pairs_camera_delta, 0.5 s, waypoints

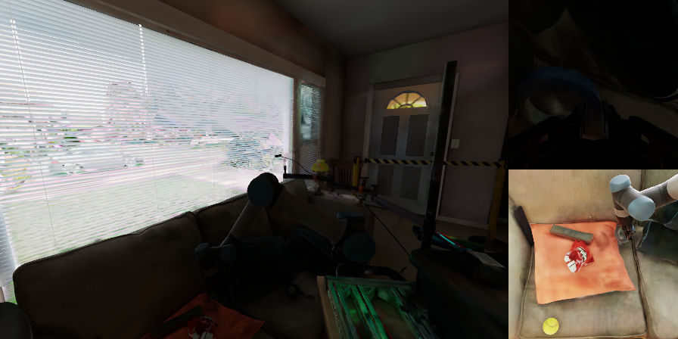R -164 659 1085, 32 91 26, 91 -22 -35, 17. Camera 905, -1 -99 -17

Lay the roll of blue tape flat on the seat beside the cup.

position x=+49 y=-55 z=-40 rotation rx=-5.3 ry=-0.3 rz=+4.1 grip=-17
